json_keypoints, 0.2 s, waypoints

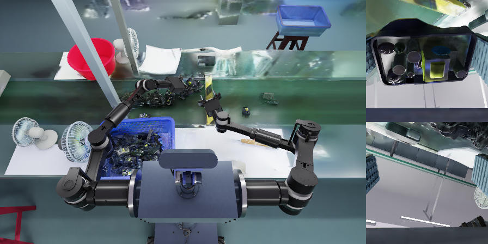R 688 -144 159, 92 14 -35, -25 92 -30, 81. L 723 -38 214, 48 -65 -59, 84 53 10, 74. Camera -140 7 1266, 49 1 -87, 0 -100 -1
{"right": {"points": [577.3, -160.3, 201.4, 701.0, -190.1, 174.0, 675.5, -97.4, 143.7]}, "left": {"points": [665.5, 40.3, 285.0, 762.9, -12.6, 219.0, 683.3, -62.5, 209.2]}}

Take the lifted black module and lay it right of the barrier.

{"right": {"points": [561.3, -140.9, 213.8, 690.6, -159.3, 206.3, 658.1, -73.7, 157.1]}, "left": {"points": [661.0, 33.6, 284.4, 754.6, -22.4, 217.8, 680.3, -67.6, 208.8]}}
